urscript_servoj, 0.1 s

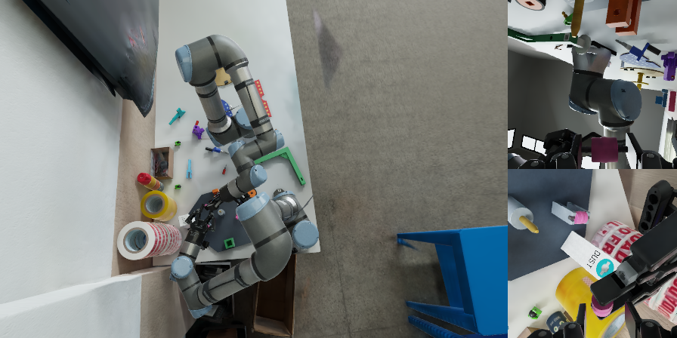R joints 1 -72 -133 -70 41 -26, 330 13 227, 76 -4 -65, 58 50 65, 39. L joints -86 -112 -101 -134 48 -19, 344 17 209, -66 -73 -17, 75 -64 -17, 44. Camera 219 244 1429, -11 -24 -96, -91 42 0
servoj([0.0221, -1.2601, -2.3183, -1.2220, 0.7095, -0.4504]) # right
rq_move(140) # right
servoj([-1.4979, -1.9616, -1.7571, -2.3321, 0.8313, -0.3370]) # left
rq_move(127) # left

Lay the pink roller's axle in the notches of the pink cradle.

servoj([0.0106, -1.2665, -2.3274, -1.1993, 0.7089, -0.4637]) # right
rq_move(139) # right
rq_move(245) # left
